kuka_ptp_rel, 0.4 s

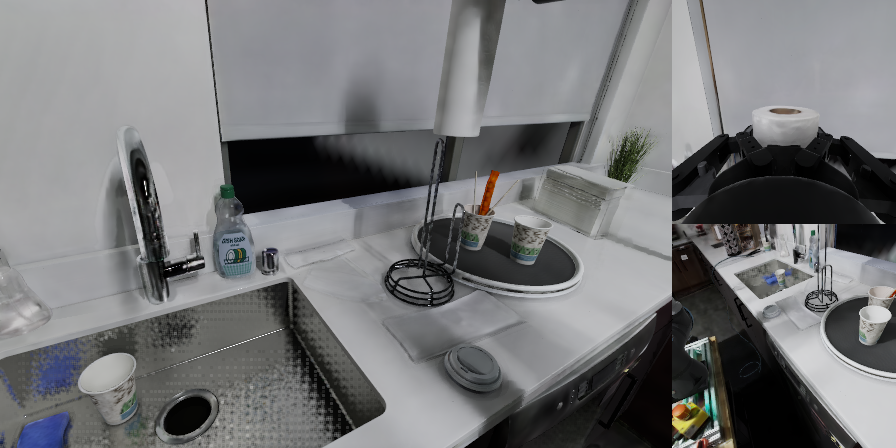R joints -192 -82 59 23 66 -180, 686 91 608, 98 20 -1, 20 -98 0, 78. Camera 141 580 459, 84 -36 -41, -38 -92 4

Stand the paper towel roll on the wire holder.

PTP_REL {A1 -0.12, A2 -0.14, A3 0.37, A4 -0.52, A5 0.17, A6 0.37}
GRIP(50.0)
